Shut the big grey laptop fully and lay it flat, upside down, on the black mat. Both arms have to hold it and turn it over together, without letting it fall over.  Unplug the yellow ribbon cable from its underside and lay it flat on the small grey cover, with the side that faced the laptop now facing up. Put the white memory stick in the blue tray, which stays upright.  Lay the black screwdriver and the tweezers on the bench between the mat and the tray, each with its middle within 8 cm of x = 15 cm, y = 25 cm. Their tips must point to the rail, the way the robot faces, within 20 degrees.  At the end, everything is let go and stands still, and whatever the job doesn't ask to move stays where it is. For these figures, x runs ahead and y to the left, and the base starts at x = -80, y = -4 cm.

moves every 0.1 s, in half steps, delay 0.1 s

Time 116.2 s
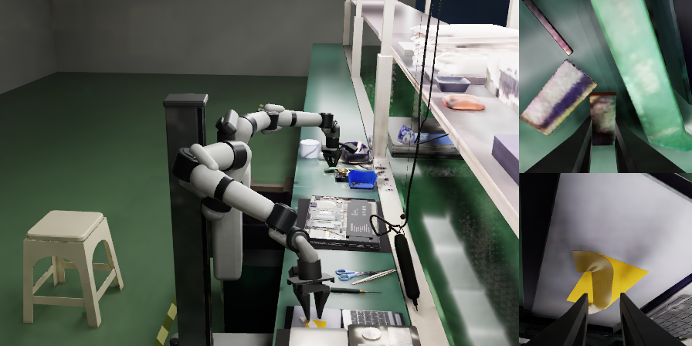C520 R532696538509594467596500528026e454620591 L581708829504600497451500413018e508638778

R502460518498486500500 L500466502
R511472538498472502500 L500454502
R519476544496468500500 L500434504
R519482540494470498500 L500422504
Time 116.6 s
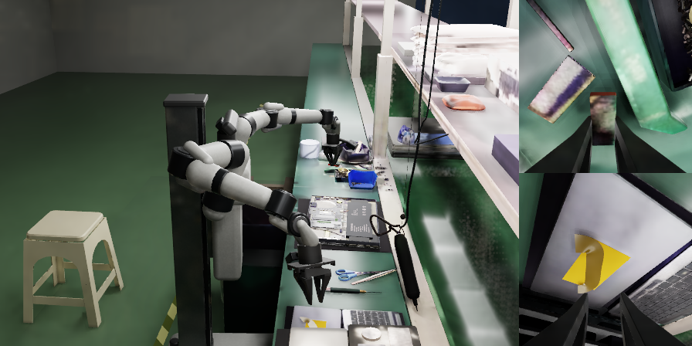C520 R534691544513594468591501542026e452619593 L581701829503600497450499414018e507636778

R508490524496480498500 L502444502
R509492526498480498500 L508446490500496496490
R511492530496476500500 L508438480
R511494530498480500500 L512446482
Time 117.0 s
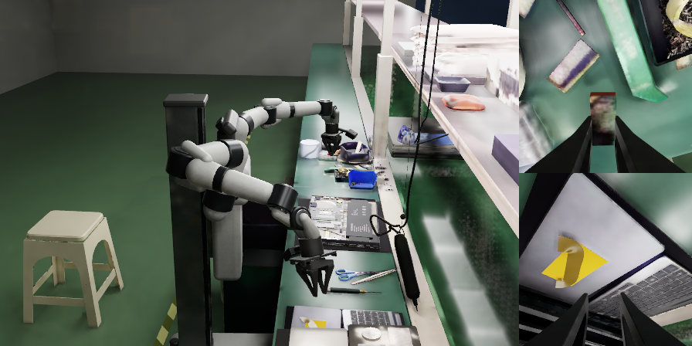C520 R537690550519593468582503557026e450619593 L580689829504600497453500412018e506632777

R511494528498480498500 L523462460502496498490
R515494534496474498500 L525478439500490500490
R511496532498478500500 L523488446
R511496530498478500500 L529486443498496496490
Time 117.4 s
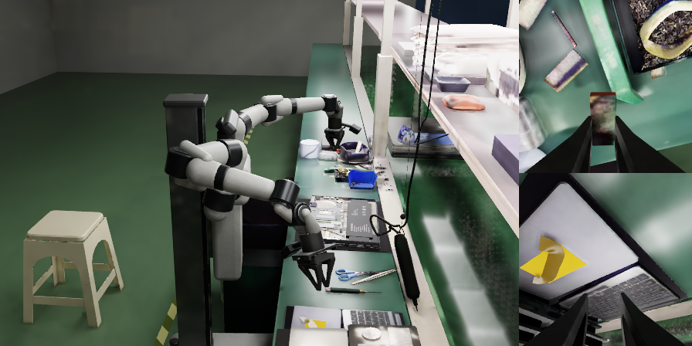C520 R539689555523592470573504568026e450619593 L584684820505600498457500410018e507629775

R515496536496474500500 L525494438500490498490
R515498534498478500500 L521496450502494498490
R513498534500478500500 L529494441500496498490e516488478
R513496536498474500500 L527496437500490498490e519488474
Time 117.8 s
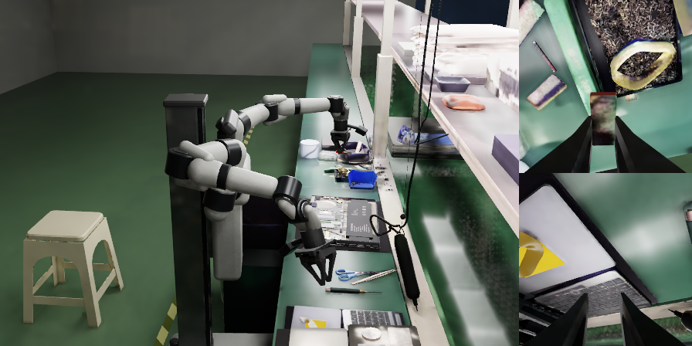C520 R541689561528592472562506578026e450619593 L587685810505600498463500407017e509628773

R513498534498478500500 L527492447500494496490
R513498534498478500500 L527490443500494496490
R513498536496472500500 L525494437500490498490
R513496534498478500500 L523494448500494498490
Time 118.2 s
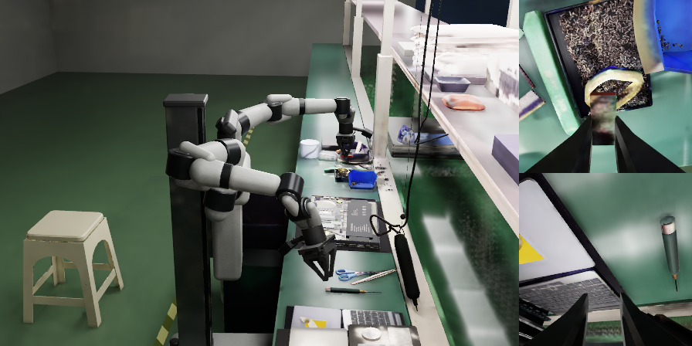C520 R544689567532591475547508588026e450620592 L591685800506600499472500404018e512627769

R513498534498478500500 L529494437500496498490
R515496536498472500500 L529494435500490498490
R513496534498478500500 L525492446500494496490
R511496532498480500500 L525494446500496496490
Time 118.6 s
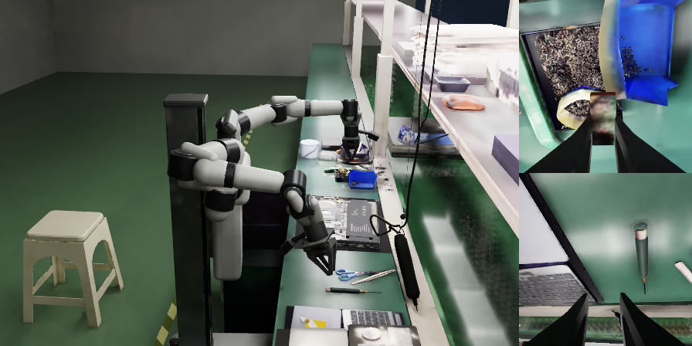C520 R547689574536591479533509594026e451620592 L597684788507600499476501403018e517628765

R511496530498478500500 L521496450500494498490e521492470
R511498530498480500500 L519498454500494500490e521492466
R506498522498488500500 L515496464
R508506516498490500500 L515494470500498496490
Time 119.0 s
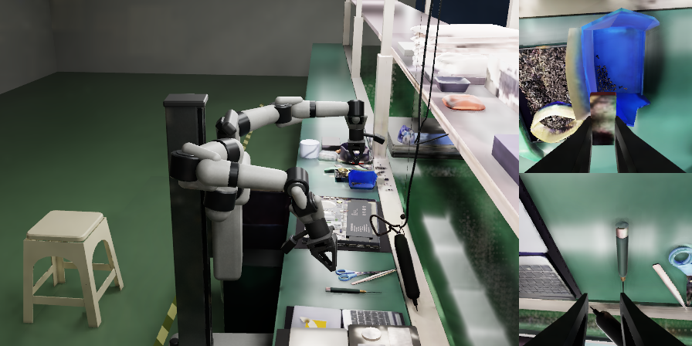C520 R549688578538591482521511597026e453620591 L599685780507600499480500402018e520627761

R510512514498488500500 L512500478
R510514516500488500500 L508506480500496500490e510496484
R510512514500492500500 L504514482e512496480
R508512508 L508504484
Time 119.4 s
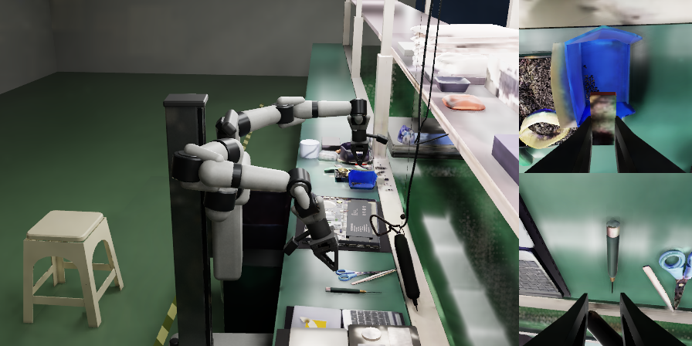C520 R550690580539591483514512598026e454621591 L600687778507600500485501401018e522627759

R506512506 L510498484
R506514500 L504502494
R506516496 L502508496e498492490
R504514498 L500510498e500490486
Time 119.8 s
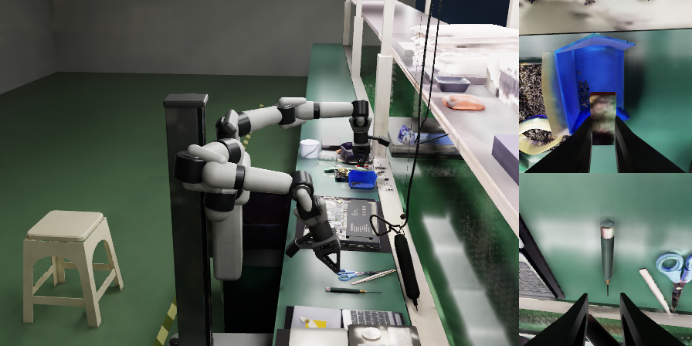C520 R552692581539591484513512598026e456621590 L601687774508600499483500401018e523628758

R502508498 L502498506
L508488496
L506492492
L504496496
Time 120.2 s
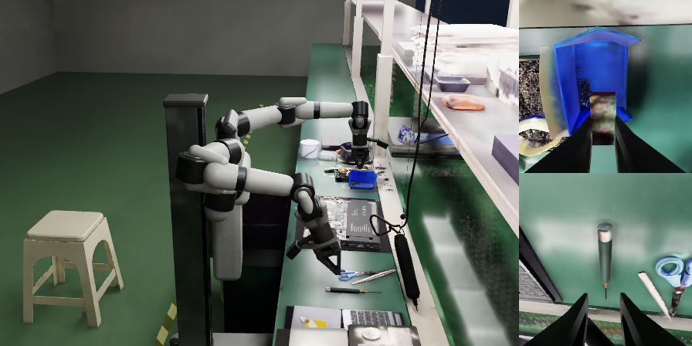C520 R552693581539591484513512598026e456621590 L601688776507600500484501401018e523627757

L504496498
L502496498
L502496498
hold
hold
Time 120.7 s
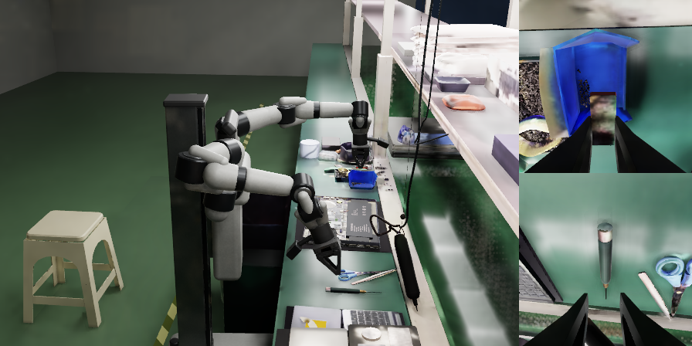C520 R552693581539591484513512598026e457621590 L601688776508600500484501401018e523627757

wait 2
R506514498500498500500 L502518498
R512528498 L502538496
R514540500 L500554496
R516538502 L492562504
